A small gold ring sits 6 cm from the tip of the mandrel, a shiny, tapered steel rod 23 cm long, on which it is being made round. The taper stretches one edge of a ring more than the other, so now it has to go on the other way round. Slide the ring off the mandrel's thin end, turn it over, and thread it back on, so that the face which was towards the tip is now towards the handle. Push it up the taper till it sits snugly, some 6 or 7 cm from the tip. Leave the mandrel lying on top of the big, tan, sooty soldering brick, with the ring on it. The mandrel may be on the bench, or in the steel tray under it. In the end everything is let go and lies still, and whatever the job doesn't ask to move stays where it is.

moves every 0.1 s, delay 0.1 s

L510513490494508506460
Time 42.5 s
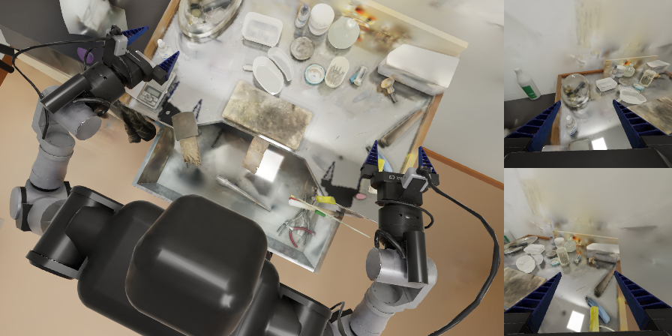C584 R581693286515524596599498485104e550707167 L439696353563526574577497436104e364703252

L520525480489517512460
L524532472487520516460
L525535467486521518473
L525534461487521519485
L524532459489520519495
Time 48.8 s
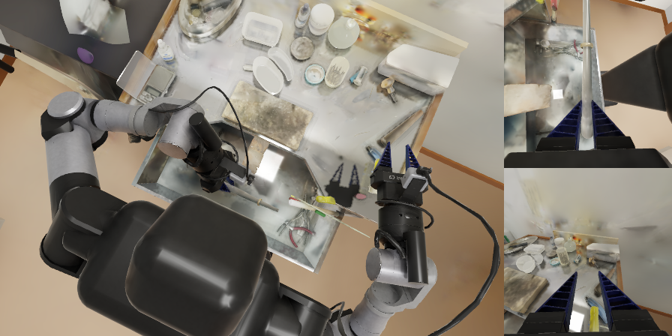C584 R581693286515524596599498485043e550707168 L481736262539581456453477415020e392688298

R483499511501495506500 L530466552504476491490
R466498522501490513500 L530470555505475491490
R455497530502486517500 L529474557506474491490e501501500
R451496533502485518500 L529476559506473491490e506505500
R449496534502485519500 L528478557506473490490
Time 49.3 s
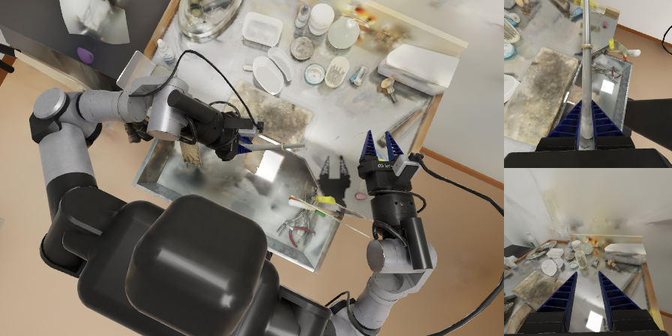C584 R566692295496523597598518500043e553707175 L495721290564576487494489401020e390684299

R448496534502485519500 L527477558507472488490
R448497534502485519500 L522477552508472487490
R448496534502485520500 L517477547509473487490
R449496534502485520500 L511481533509478488490
R449496534503485519500 L507485523508482489490
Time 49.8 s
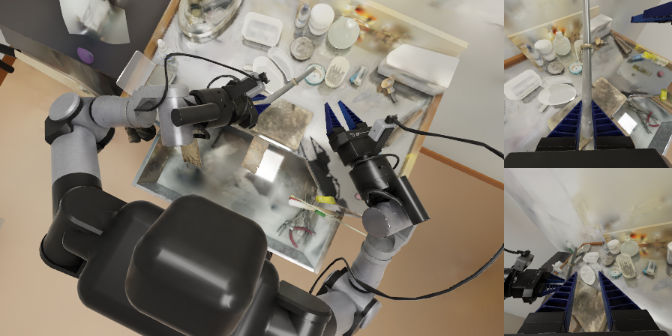C584 R539690312463512592582550527043e553710193 L506710319573559534544499410020e395689298

R458497528502487515500 L504492508504491494490
R468498522501490512500 L502496500
R484499512500495506500 L501496500
R494501504 L501496501
L501496501
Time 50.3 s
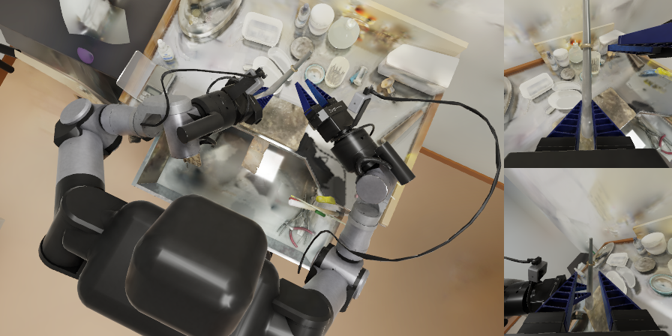C584 R523688323446500584565564541043e548712207 L507708323572552546554500416020e398694296

L501496501
L501497501
L501498500
hold
hold
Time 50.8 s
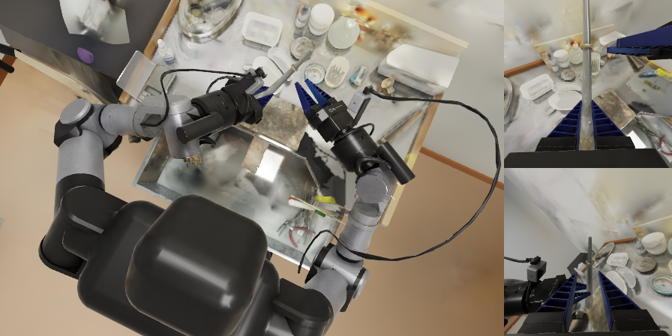C584 R523688323446500584565564541043e548712207 L507708323572552546554500416020e398694296

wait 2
R496502508500501501500
R491503517
R488502518500500502500
R490500516
R492500514
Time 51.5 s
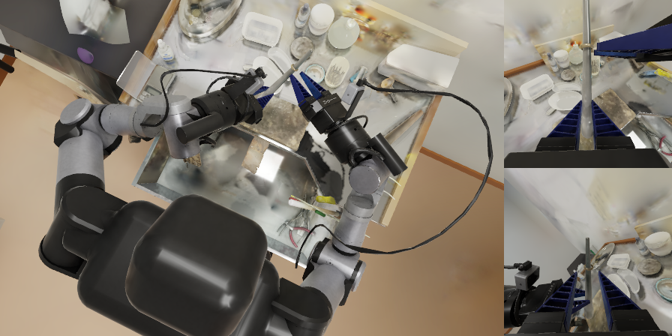C584 R520689329447500585564565540043e547712211 L507708323572552546554500416020e398694296

R492499513
R495499508
R498499502
hold
hold
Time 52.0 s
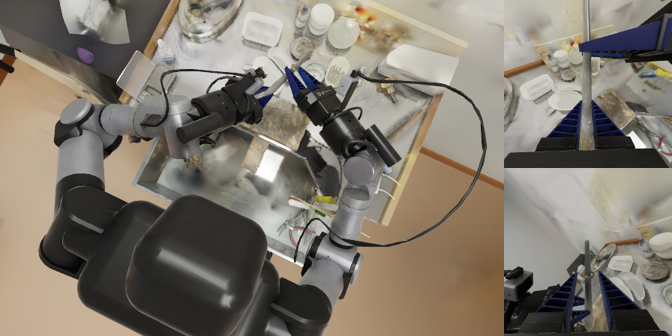C584 R517689333447500585564565541043e545712215 L507708323572551546554500416020e398694296

R501498501
R502497502
R502497501
R502498500
R502498500
R501499500
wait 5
R500500500500500501460
R500500500500500501460
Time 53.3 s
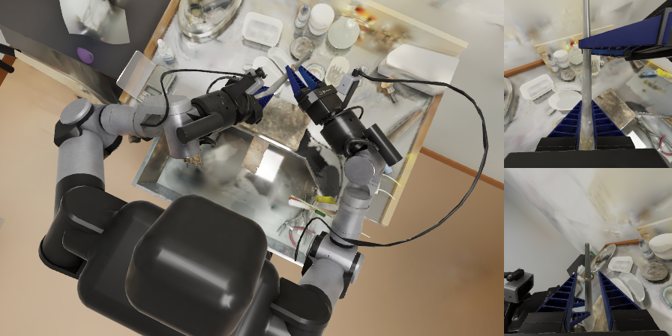C584 R518689333447499585564566541035e546711215 L507708323572552546554500416020e398694296

R500500500500500500472
R500500500500500500480
R500500500500500500480
R500500500500500500480
R501499500
R501499501
R504495502
R506492503
R512484507
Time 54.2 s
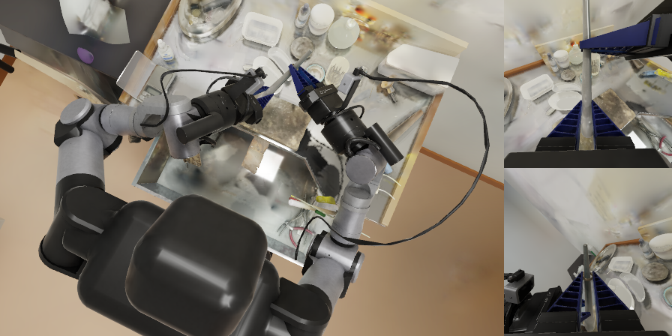C584 R518688334447499585563566541020e546710216 L507708323572551546554500416020e398694296

R516479510
R520472512
R521470513
R520471512
R518475511
